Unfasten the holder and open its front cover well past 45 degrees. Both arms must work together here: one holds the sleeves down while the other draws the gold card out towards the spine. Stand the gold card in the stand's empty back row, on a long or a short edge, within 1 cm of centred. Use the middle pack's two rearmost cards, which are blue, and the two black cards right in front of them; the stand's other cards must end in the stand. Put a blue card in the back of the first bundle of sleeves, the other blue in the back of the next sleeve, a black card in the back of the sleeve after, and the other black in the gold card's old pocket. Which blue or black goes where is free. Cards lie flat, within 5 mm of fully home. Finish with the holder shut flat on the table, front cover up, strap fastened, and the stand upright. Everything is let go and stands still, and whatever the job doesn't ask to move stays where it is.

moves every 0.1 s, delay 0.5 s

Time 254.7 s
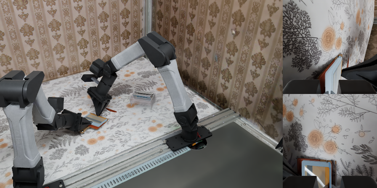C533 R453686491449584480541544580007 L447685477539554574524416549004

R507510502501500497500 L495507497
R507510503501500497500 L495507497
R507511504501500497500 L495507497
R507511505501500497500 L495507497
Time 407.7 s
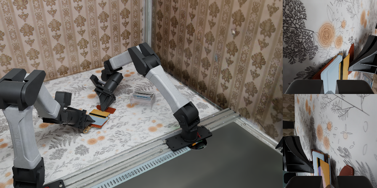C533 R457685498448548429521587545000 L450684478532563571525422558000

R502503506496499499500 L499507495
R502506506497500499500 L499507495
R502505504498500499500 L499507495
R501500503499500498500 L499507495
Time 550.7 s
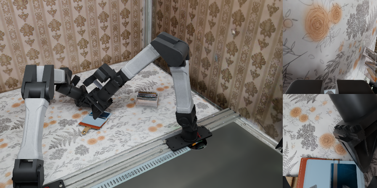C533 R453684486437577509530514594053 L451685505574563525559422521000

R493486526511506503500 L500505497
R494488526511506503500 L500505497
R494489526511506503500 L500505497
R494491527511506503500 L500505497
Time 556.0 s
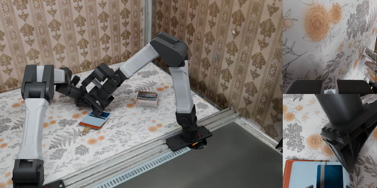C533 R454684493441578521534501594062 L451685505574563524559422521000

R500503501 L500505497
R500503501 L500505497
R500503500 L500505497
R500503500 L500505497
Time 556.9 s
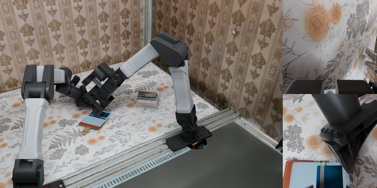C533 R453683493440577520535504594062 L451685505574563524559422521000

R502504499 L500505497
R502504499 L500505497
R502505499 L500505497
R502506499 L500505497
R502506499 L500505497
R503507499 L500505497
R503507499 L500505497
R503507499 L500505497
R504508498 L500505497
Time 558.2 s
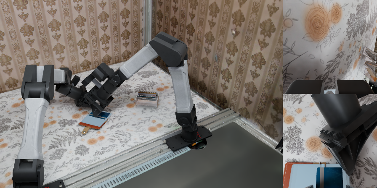C533 R453684494439577520535504594062 L451685505574563524559422521000

R506507498 L500505497
R506506498 L500505497
R505505498 L500505497
R504505498 L500505498
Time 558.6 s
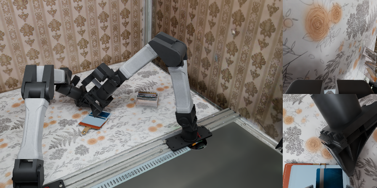C533 R452684494439577520535504594062 L451685505574563524559422521000

R504505498 L500505498
R504504498 L500505498
R504504498 L500505498
R504504498 L500505498
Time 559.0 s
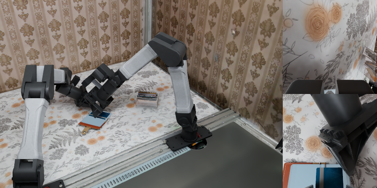C533 R452685494439577520535504594062 L451685505574563524559422521000

R504504498 L500505498
R504504498 L500505498
R504504498 L500505498
R504504498 L500505498
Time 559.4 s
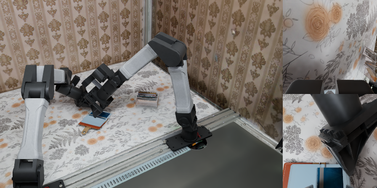C533 R452685494439577520535504594062 L451685505574563524559422521000

R504504498 L500505498
R504504498500500499495 L500505498
R504504498500500499495 L500505498
R504504498499500498495 L500505498
R504504497499499498495 L500505498
R503504497499499498495 L500504498
R503504496499499498495 L500505498
R503504496499499498495 L500505498
R503504496499499498495 L500505498
R503504496 L500505498
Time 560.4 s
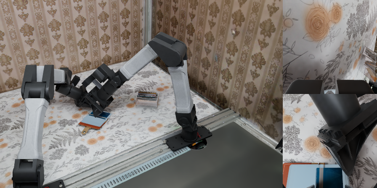C533 R453685494439576521536503593056 L451685505574563524559422521000

R503504497 L500505498
R503504498 L500505498
R503503498 L500505498
R502503499 L500505498
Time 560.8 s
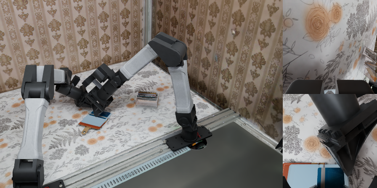C533 R453685494439576521535503593046 L451685505574563524559422521000

R502503499 L500505498
R502503499 L500505498
R502502499 L500505498
R502502500 L500505498
R502502500 L500505498
R502502500 L500505498
R501502499 L500505498
R501502499 L500505498
R501502500 L500505498
R502502500 L500505498
R502502500 L500505498
R502502500 L500505498
R501502500 L500505498
R501502499 L500505498
R502502500499501500521 L500505498
R502502501499501500521 L500505498
R503502503500501499512 L500505498
R505503510502503499500 L500505498
R504503510502503499500 L500505498
R504503509501503499500 L500505498
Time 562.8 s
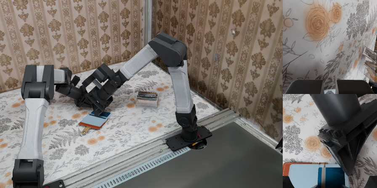C533 R453685494439576520535504594048 L451685505574563524559422521000

R504503509501503499500 L500505498
R504502509501503499500 L500505498
R504503509501504499500 L500505498
R504504509501503499500 L500505498
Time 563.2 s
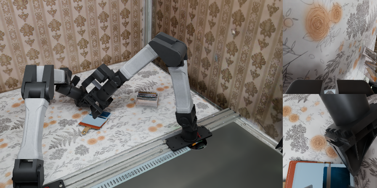C533 R452685492438576517532505595064 L451685505574563524559422521000

R504505509501503499500 L500505498
R504506509501503499500 L500505498
R505507508501503499500 L500505498
R505508508501503498500 L500505498
R505508508501503498500 L500505498
R505508508501503498500 L500505498
R505508508501503498500 L500505498
R505508508501503498500 L500505498
R505508508501503498500 L500505498
R505508508501503498500 L500505498
R505508508501503498500 L500505498
R505508508501503498500 L500505498
R505508508501503498500 L500505498
R505508508501503498500 L500505498
R505508508501503498500 L500505498
R505508508501503498500 L500505498
R505508508501503498500 L500505498
R505508508501503498500 L500505498
R505508508501503498500 L500504498
R503502504501503498500 L500505498
R501497501501503498500 L500504498
R500493502501503499500 L500505498
R500490503502503499500 L500505498
R499487504502503500500 L500505498
R498484505502503501500 L500505498
R496484505502503502500 L500505498
R495484505502503503500 L500505498
R495485507503502504500 L500505498
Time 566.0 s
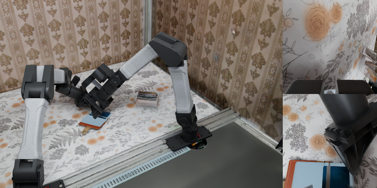C533 R453685492439577516532505595064 L451685505574563524559422521000

R495486508503502504500 L500505498
R496486509503502504500 L500505498
R497487510503502504500 L500505498
R497488510503502504500 L500505498
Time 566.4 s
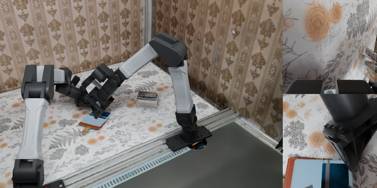C533 R454685491441579516533505594064 L451685505574563524559422521000

R498489509502502504500 L500505498
R498490509502503503500 L500505498
R498491509503503503500 L500504498
R498492509503502503500 L500504498
R498494509503503503500 L500505498
R498493509503503503500 L500505498
R498494509503502503500 L500505498
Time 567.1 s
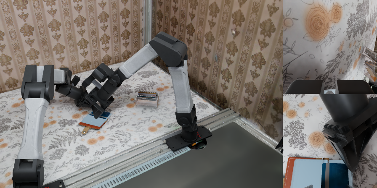C533 R454685492441579516533505594064 L451685505574563524559422521000

R498493509503502503500 L500505498
R498493509503503503500 L500505498
R498493509503503503500 L500505498
R498493509503502503500 L500505498
R498493509503502503500 L500505498
R498493509503503503500 L500505498
R498493509503503503500 L500505498
R498493509503502503500 L500505498
R498493509503502503500 L500505498
R498493509503502503500 L500505498
R498493509503503503500 L500505498
R498493509503503503500 L500505498
R498493509503502503500 L500505498
R498495509503502503500 L500505498
R498496510503503503500 L500505498
R498497510503503503500 L500505498
R498498511503502502500 L500505498
R498499512502502502500 L500505498
R498501512502502502500 L500505498
R498502512502503502500 L500505498
R498503513503503502500 L500505498
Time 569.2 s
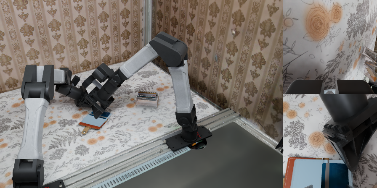C533 R454685492441579516533505594064 L451685505574563524559422521000

R498504513503503502500 L500504498
R498506513503503502500 L500505498
R498507514503503501500 L500504498
R498508515502503501500 L500505498
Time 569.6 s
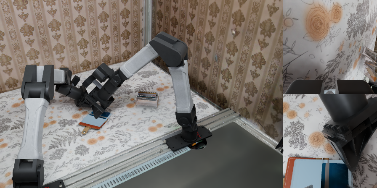C533 R454685492440579516533506594063 L451685505574563524559422521000

R498508514502503501500 L500505498
R498508514503503501500 L500505498
R498508514503503501500 L500505498
R498508514503503500500 L500505498
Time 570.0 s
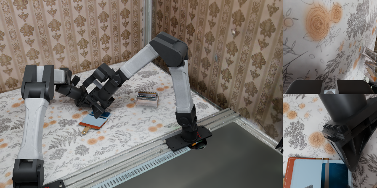C533 R454685492440578516533506594063 L451685505574563524559422521000

R498508514503503500500 L500505498
R498508514503503500500 L500505498
R498508514503503500500 L500504498
R498508514503503500500 L500505498
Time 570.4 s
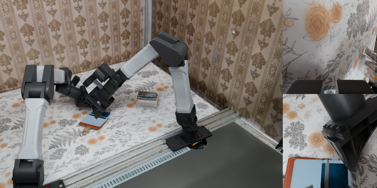C533 R454685492439578516533507594063 L451685505574563524559422521000

R498508514503503500500 L500504498
R498508514503503500500 L500504498
R498508514503503500500 L500505498
R498508514503503500500 L500504498
R498508514503503500500 L500505498
R498508514503503500500 L500505498
R498508514503503500500 L500505498
R499501507503503500500 L500504498
R500495501503503500500 L500504498
R500489501503503500500 L500505498
R500483502503502501500 L500504499
R499476503503502501500 L500505498
R496471503503502503500 L500505498
R491471504504502505500 L500505498
R486471506504502507500 L500505498
R484471506504501508500 L500505498
R483470506505501509500 L500505498
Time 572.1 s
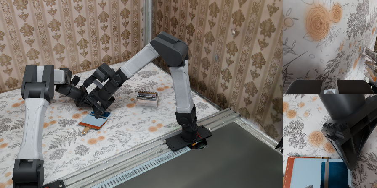C533 R455685491441579516533506594063 L451685505574562524559422521000

R483472508505501509500 L500505498
R483474509504501509500 L500505498
R482476510504501509500 L500505498
R482478512504501509500 L500505498
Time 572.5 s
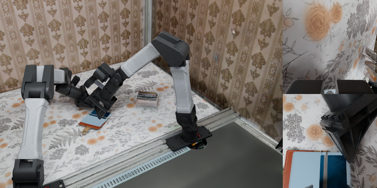C533 R458685491445582516534505594063 L451685505574562524559422521000

R482479512504501509500 L500505498
R482481511504501509500 L500505498
R482482511504501509500 L500505498
R482484511504501508500 L500505498
R483486510504501508500 L500505498
R483487509504500508500 L500505498
R484488509504500508500 L500505498
R486490508503500507500 L500505498
R487490508503500506500 L500505498
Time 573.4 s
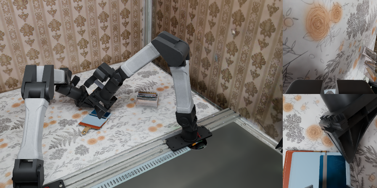C533 R458685491445582516535505594063 L451685505574562524559422521000

R487490508503500506500 L500505498
R487489507503500506500 L500505498
R487489507503500506500 L500505498
R487489508503500506500 L500505498
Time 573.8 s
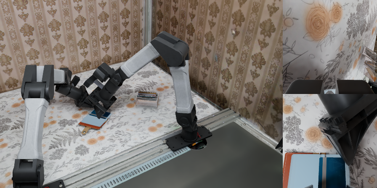C533 R457685492444581517535505594063 L451685505574562524559422521000

R487489507503500506500 L500505498
R489490506503500505500 L500505498
R491491505502500504500 L500505498
R494492504502500503500 L500505498
R495493503 L500505498
R495493502 L500505498
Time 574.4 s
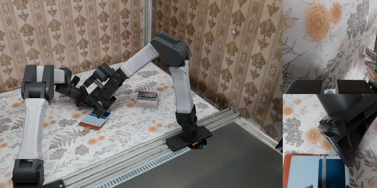C533 R456685492443580517535505594063 L451685505574562524559422521000

R496494502 L500505498
R496494502 L500505498
R496494501 L500505498
R497494501 L500505498
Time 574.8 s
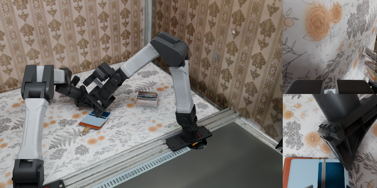C533 R455684493441579518535504594063 L451685505574562524559422521000

R497496501 L500505498
R498496500 L500505498
R499497500 L500505498
R499498500 L500505498
L500505498
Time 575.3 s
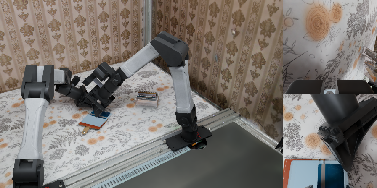C533 R454684494441578519535504594063 L451685505574562524559422521000

L500505498
L500505498
L500505498
L500505498
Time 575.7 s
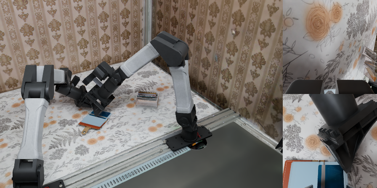C533 R454683494440578519535504594063 L451685505574562524559422521000

L500505498
L500505498
L500505498
L500505498
R500500500 L500505498
R500501500 L500505498
R501503499 L500505498
R502505499 L500505498
R503507499 L500505498
R504509498 L500505498
R506511498 L500505498
R507513497498500497500 L500505498
R508515497498500497500 L500505498
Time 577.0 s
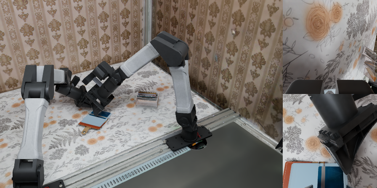C533 R453683494439577519535504594063 L451685505574562524559422522000

R508517497498500496500 L500505498
R509519496498500496500 L500505498
R511521496497500495500 L500505498
R511521496497500495500 L500505499
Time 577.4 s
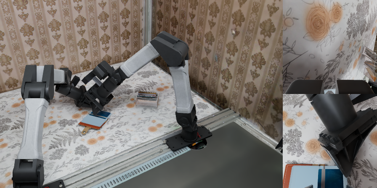C533 R452682495438576520535504594063 L451685505574562524559422522000

R513522495497500494500 L500505498
R513522495497500494500 L500505499
R513522495497500494500 L500505499
R513522495497500494500 L500505498
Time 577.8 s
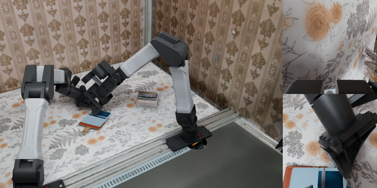C533 R451681495436574521535504594063 L451685505574562524559422522000

R512521495497500495500 L500505499
R509517497498500496500 L500505499
R505510498 L500505498
R503506499 L500505499
R503506499 L500505499
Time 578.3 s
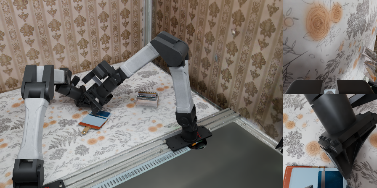C533 R452682495437575521535503594063 L451685505574562524559422522000

R503506499 L500505499
R503506499 L500505499
R503506499 L500504499
R503506499 L500505499
